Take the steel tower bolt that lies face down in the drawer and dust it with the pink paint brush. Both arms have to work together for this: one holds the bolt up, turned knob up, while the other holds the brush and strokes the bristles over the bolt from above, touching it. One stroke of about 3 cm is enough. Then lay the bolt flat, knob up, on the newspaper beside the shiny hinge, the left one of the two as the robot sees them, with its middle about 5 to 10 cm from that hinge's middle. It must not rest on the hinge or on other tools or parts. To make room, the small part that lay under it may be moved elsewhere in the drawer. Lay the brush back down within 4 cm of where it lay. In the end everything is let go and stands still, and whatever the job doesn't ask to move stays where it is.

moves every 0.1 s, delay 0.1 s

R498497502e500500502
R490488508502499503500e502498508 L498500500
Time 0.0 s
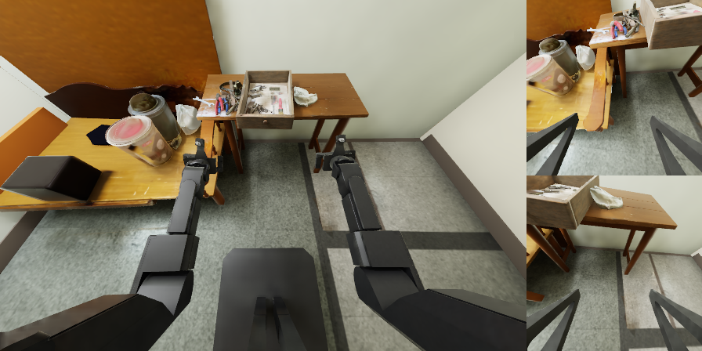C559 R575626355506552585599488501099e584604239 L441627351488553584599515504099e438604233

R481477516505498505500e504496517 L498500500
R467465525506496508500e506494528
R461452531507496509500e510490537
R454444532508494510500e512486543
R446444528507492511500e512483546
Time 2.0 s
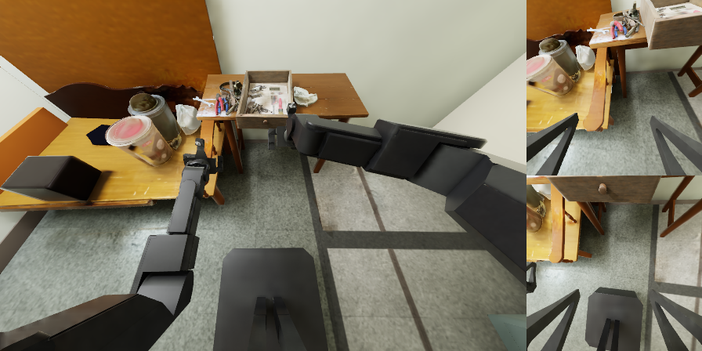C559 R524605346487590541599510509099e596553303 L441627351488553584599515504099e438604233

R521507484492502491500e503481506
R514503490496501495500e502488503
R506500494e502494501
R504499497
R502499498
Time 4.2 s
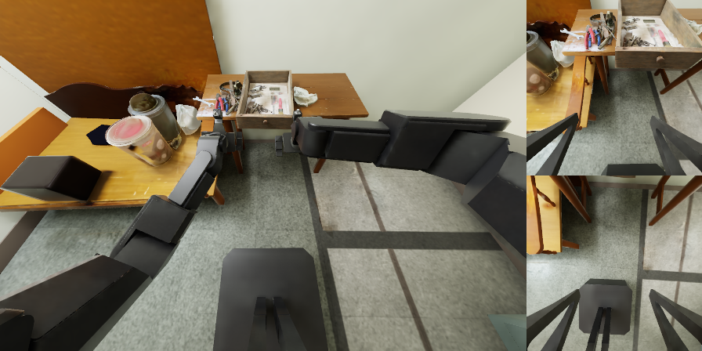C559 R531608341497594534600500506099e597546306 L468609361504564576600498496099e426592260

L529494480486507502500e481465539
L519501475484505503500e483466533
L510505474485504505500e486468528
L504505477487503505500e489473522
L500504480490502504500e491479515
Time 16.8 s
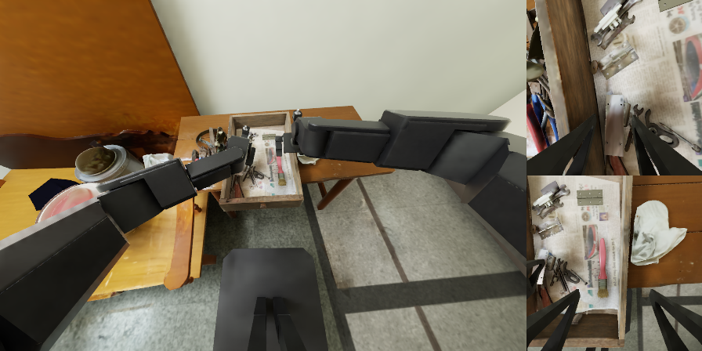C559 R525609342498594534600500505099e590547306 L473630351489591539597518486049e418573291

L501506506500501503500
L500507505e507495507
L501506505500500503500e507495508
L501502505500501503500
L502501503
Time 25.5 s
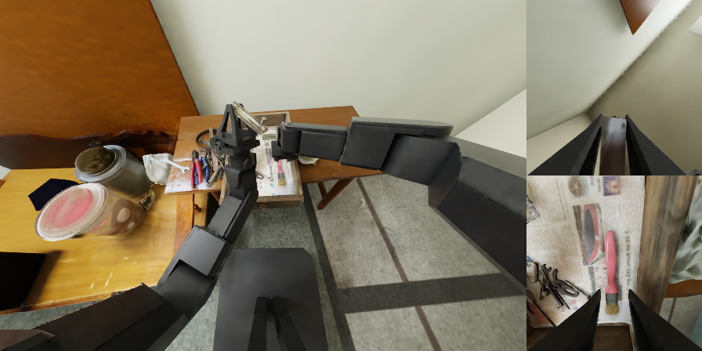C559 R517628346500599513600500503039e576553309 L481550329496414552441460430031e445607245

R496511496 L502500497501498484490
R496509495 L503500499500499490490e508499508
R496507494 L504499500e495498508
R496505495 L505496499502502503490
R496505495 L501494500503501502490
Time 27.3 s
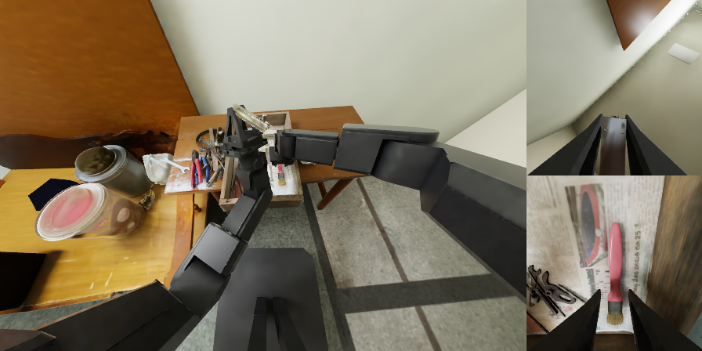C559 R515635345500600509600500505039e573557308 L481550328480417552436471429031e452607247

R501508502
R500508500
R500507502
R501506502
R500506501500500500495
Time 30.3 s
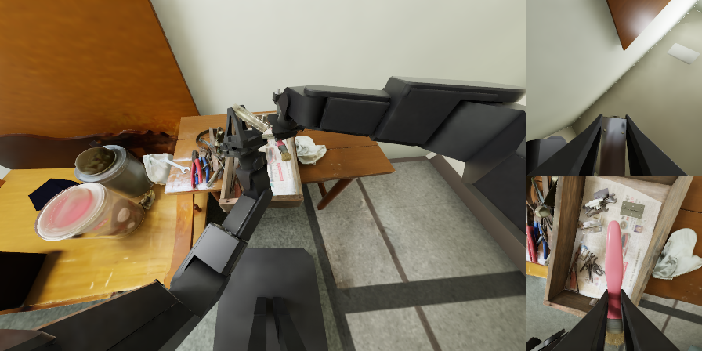C559 R509594347481596523594510532017e586535311 L481550328480417552436471429031e452607247

R488436498507491505490
R487436497507491505490
R487436496507491506490
R485437495508491506490
R484438493508491505490
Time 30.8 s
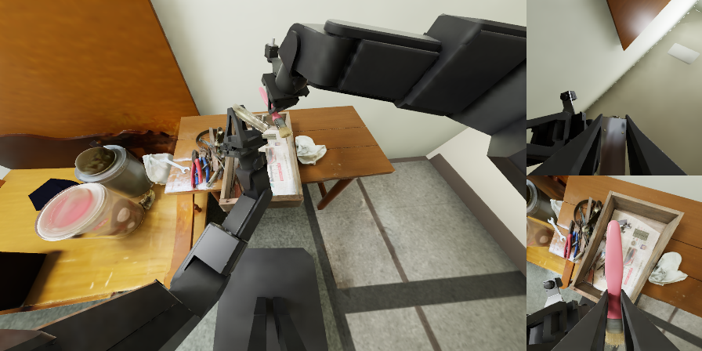C559 R503566347470591528588514546017e588521312 L481550328480417552436471429031e452607247

R480441489508489505490
R476441487508488506490
R469450479508487507490
R464456474510485507490
R468473473508487505490
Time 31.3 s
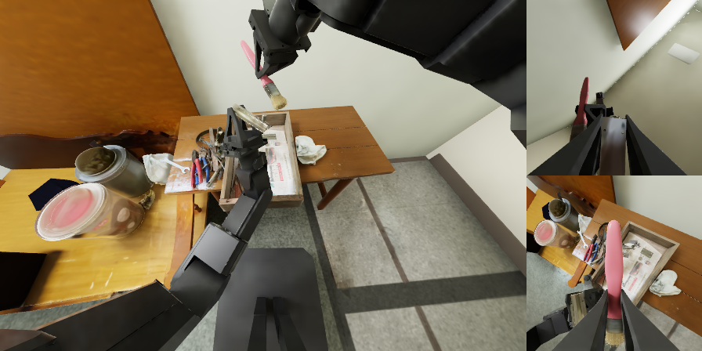C559 R493541343457584533578516561017e587511312 L481550328480417552436471429031e452607247

R477484479506491504490
R484490484504493503490
R487491486503494502490
R488492488503495502490
R489493488503495502490
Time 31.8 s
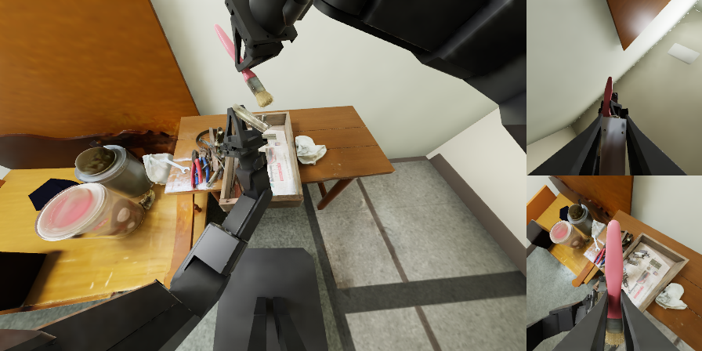C559 R485535337449579533570515570017e583510313 L481550328480417552436471429031e452607247

R490494488503495501490e496494501
R490495488503496501490e495494501
R490496487502496501490
R491496488502495500490
R494496491502496500490
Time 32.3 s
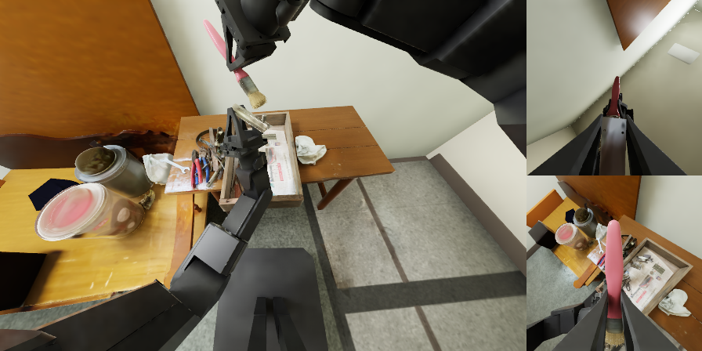C559 R482534335446577534567515573017e582510314 L481550328480417552436471429031e452607247

R497497493
R497497494
R497497494
R497497494
R498497495
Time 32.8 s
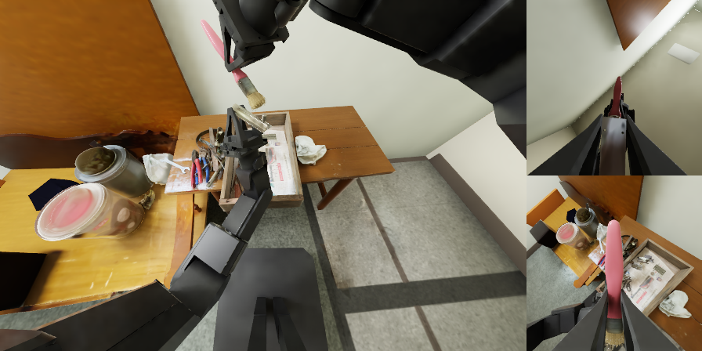C559 R481534334445576534566515574017e582510314 L481550328480417552436471429031e452607247

R498498497
R499499498
hold
hold
hold
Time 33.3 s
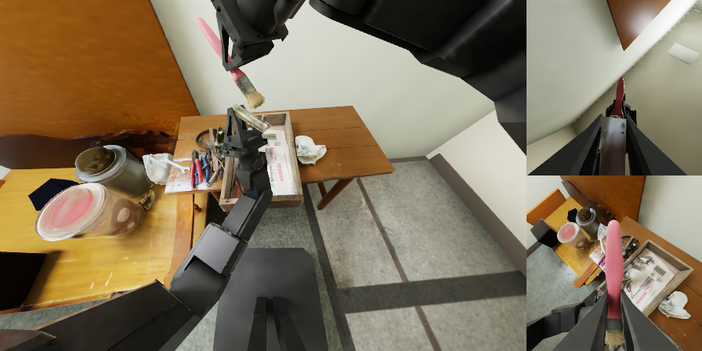C559 R481533333445576534565514575017e581509314 L481550328480417552436471429031e452607247

hold
R500504499
R500507499
R500507500
R500507500
R500509501
R499511499
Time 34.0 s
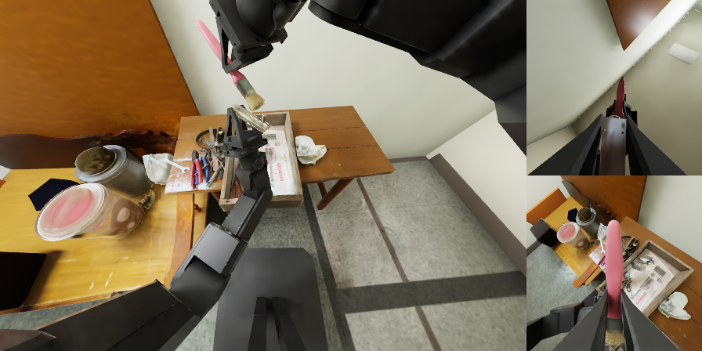C559 R480534332444576534564514575017e581509314 L481550328480417552436471429031e452607247

R500511499
R500510500
R500509501
R500509501
R500509501
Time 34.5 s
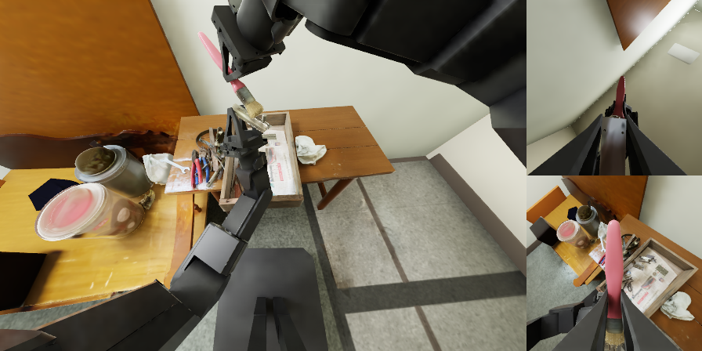C559 R480538332444576533564514575017e581511314 L481551328480417552436471429031e452607247

R500510500
R500500500
R500500500 L500498499
L500498499
R500500502 L499498499
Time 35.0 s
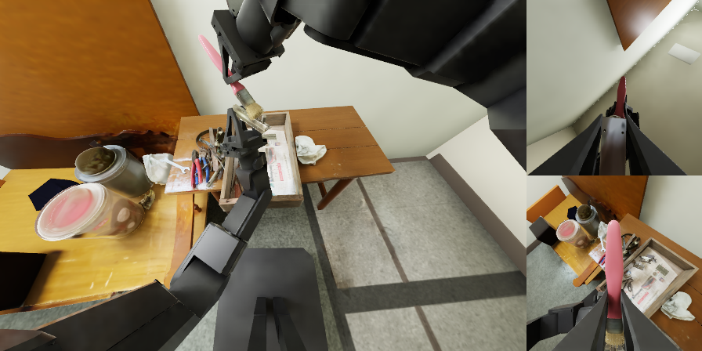C559 R480538331445577533564514576017e580511314 L481551328481417552436470429031e451607247

R496501505 L499498499
R493503508 L499498499
R489503510 L500499499
R490504514 L500499499
R491504515
R491504516
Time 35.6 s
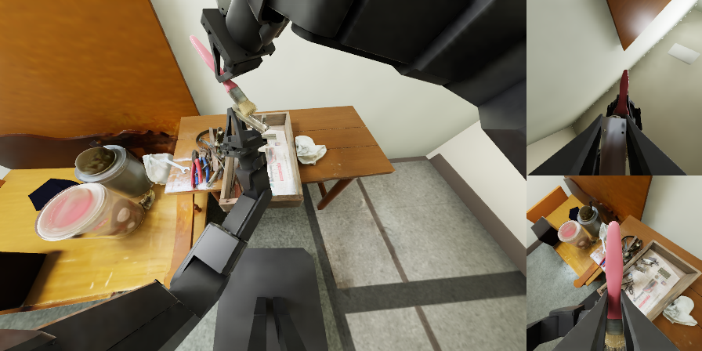C559 R476538333444576532563514576017e577511315 L481551328480417552436471429031e451607247

R492504515
R493504513
R495504512
R498503510
R498503509
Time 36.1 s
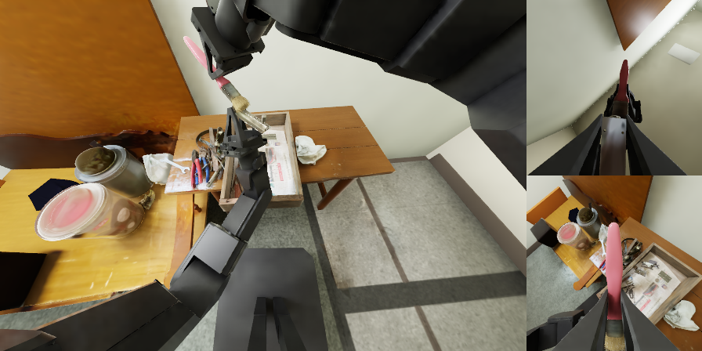C559 R472539337444576532563514576017e573512316 L481551328480417552436471429031e451607247

R497503510
R495503511
R496504510
R499503508
R501503507
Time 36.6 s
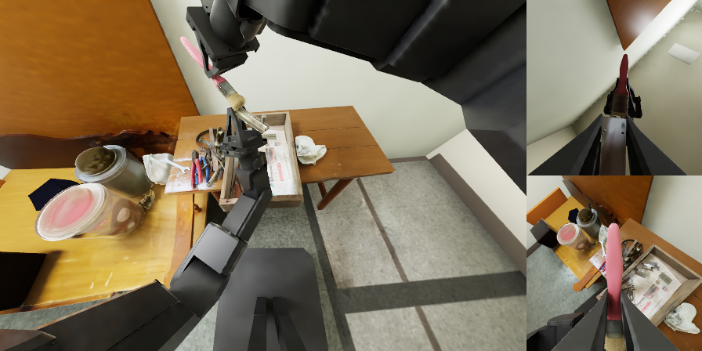C559 R469539338444576532563515576017e571512317 L481550328480417552436471429031e451607247

R502503506
R502503505
R502503505
R502503505
R501503504
R501503504
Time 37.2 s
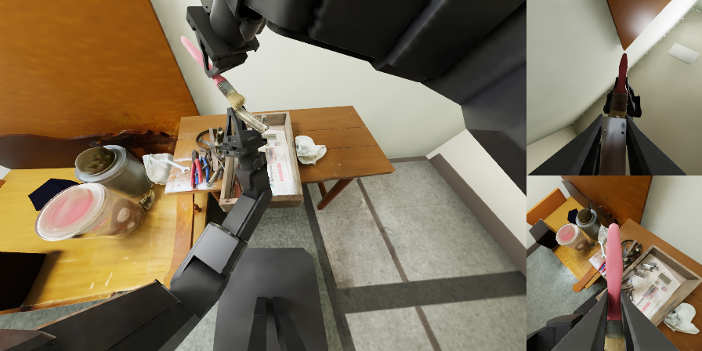C559 R469539340444576533564514576017e571512317 L481550328480417552436471429031e451607246

R501502502
R501502500
R500502500
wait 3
R505495502
R509488504499502499490
R519491510498506498490
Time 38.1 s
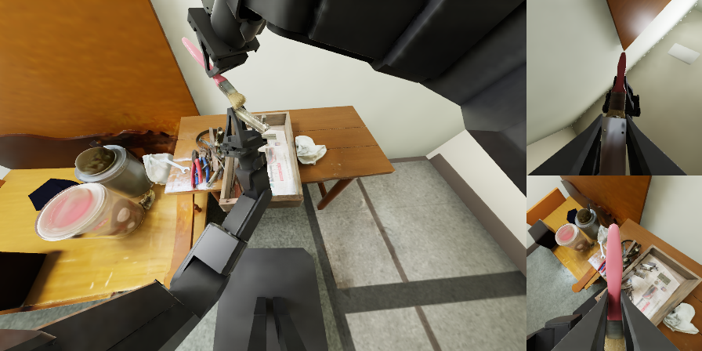C559 R470540340445577533564514576017e572512317 L481551328480417552436471429031e451607246

R528494517498508498490
R534503519497509498490
R534512517496510497490
R528515512496508497490
R524521509496507497490
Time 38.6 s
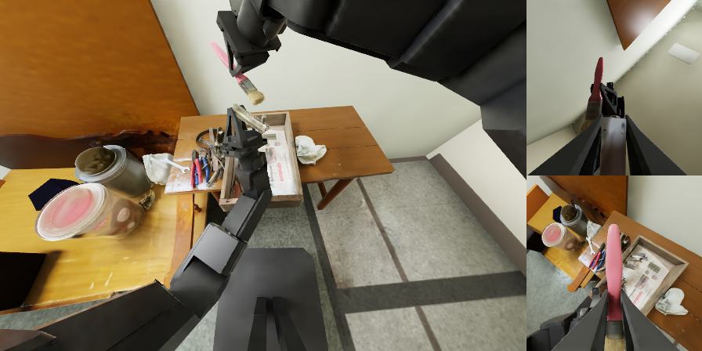C559 R482543346453581535574513566017e578512315 L481551328481417552436471429031e451607246

R524525508495508497490
R525526508496508497490
R523526507497507498490
R522528506497507498490
R520529504497507497490
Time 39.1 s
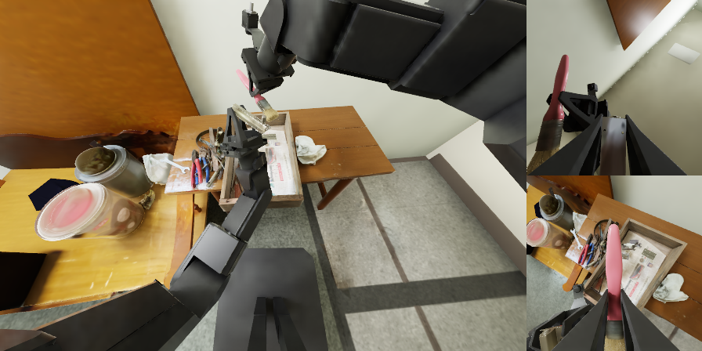C559 R492558349462586533581514556017e582517314 L481551328481417552436471429031e451607246

R518530503497507497490
R516529503497507498490
R517530503497507498490
R517531503497507497490
R517531503497507497490
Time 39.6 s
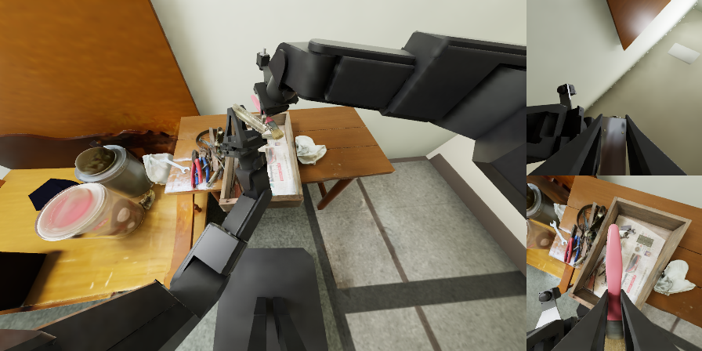C559 R499577349471590531588513545017e584527313 L481551328481417552436471429031e451607246

R515531503498507498490
R515532503498507498490
R515533502497507497490
R514532502497507497490
R512531502497507497490
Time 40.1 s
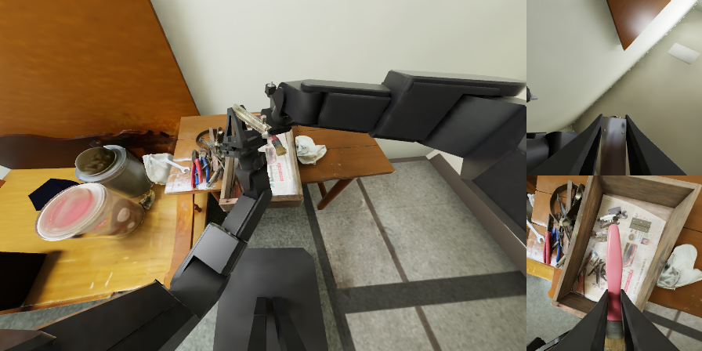C559 R504593349477593529592511537017e584535312 L481551328481417552436471429031e451607246

R510532501497507497490
R509532501498507497490
R505532500497506498490
R503532499497506498490
R504531500497507497490
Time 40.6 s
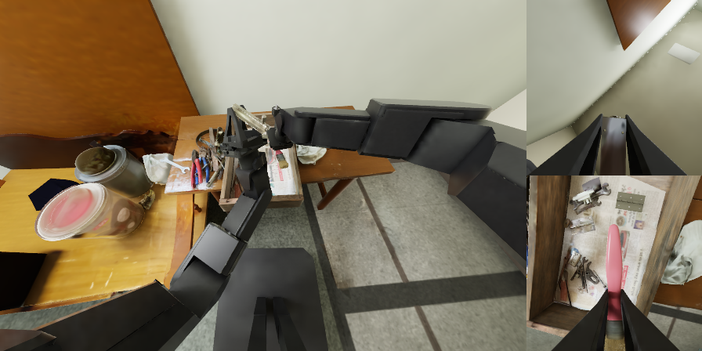C559 R509611348486596526596508525017e582545310 L481551328481417552436471429031e451607246

R504532500497507497490
R503532501497507497490
R504529501497507497490
R503525502497507497490
R501519503498506498490
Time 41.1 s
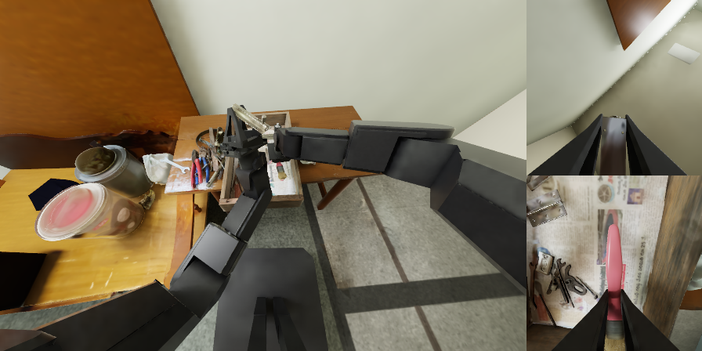C559 R512628346494598520599503514017e577555308 L481551328481417552436471429031e451607246

R500516503498505499490
R500512503498504500490
R500505504
R498502504
R496502504500501501490
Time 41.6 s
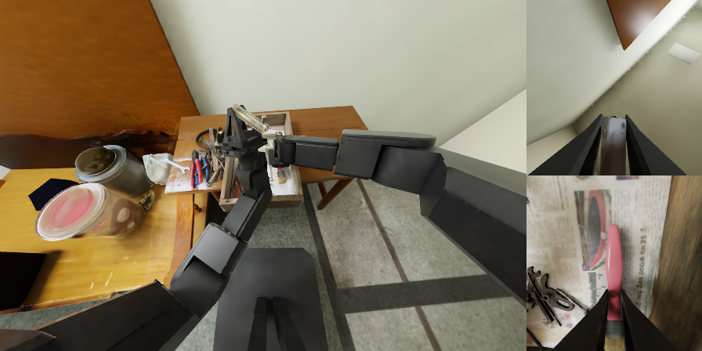C559 R514637346499598518600500508017e573559307 L481551328481417552436471429031e451607246

R496503503500502500490
R496503503
R496503503
R498503503499502501490
R498502503
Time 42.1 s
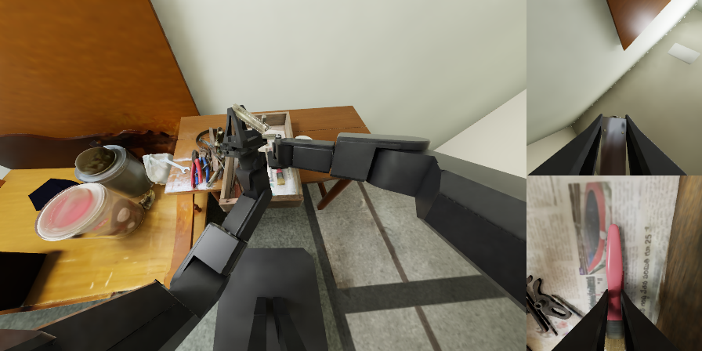C559 R514640346500598518600499507017e571561306 L481551328481417552436471429031e451607246

R498500502
R498499501
R499498501
R498499501
R498499501
R499498501
hold
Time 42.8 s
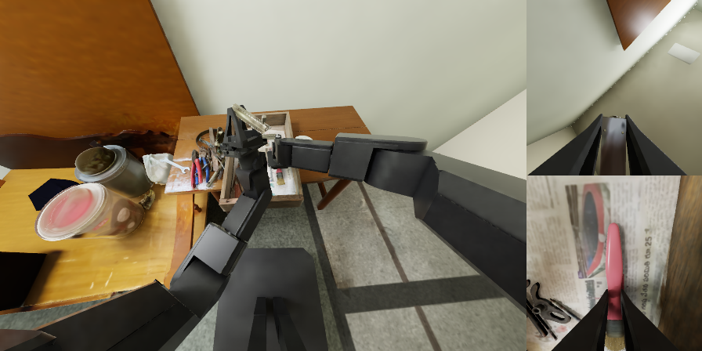C559 R513641347500598518600499506017e571561306 L481551328481417552436471429031e451607246

hold
hold
hold
R499499501500500500522
R500499501500500500522
R500499501500500500519
